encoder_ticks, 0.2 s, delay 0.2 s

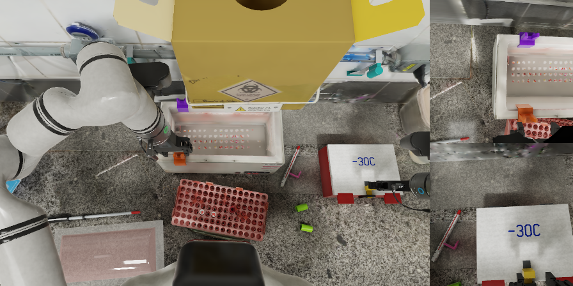R joints 5 54 -71 -104 -95 -106 194, 249 -427 144, 15 1 -99, 1 -100 0, 37. L joints -86 -67 115 80 75 107 -247, 311 98 237, -1 -12 -99, 2 -99 12, 45. Camera 149 5 845, 29 0 -96, 1 -100 0
2103,2664,1238,867,967,842,4253,37,1066,1291,3361,2958,2904,3269,-762,45

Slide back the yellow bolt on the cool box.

2079,2722,1189,852,899,893,4238,36,1066,1291,3361,2957,2904,3270,-762,46
